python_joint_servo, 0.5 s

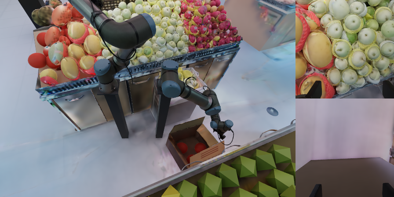R joints -182 -214 -29 -28 91 -30, -157 -869 368, 1 -3 -100, -89 -46 1, 87. L joints -45 -53 -110 -86 72 41, 367 296 1469, 47 1 -88, 1 -100 0, 88. Camera -745 -70 1891, 59 -1 -80, -1 -100 0
right.servo_j([-3.184, -3.729, -0.498, -0.488, 1.582, -0.518])
right.gripper.move(0.087)
left.servo_j([-0.787, -0.931, -1.917, -1.509, 1.263, 0.709])
left.gripper.move(0.088)

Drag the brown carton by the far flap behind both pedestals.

right.servo_j([-3.225, -3.851, -0.307, -0.560, 1.590, -0.550])
right.gripper.move(0.088)
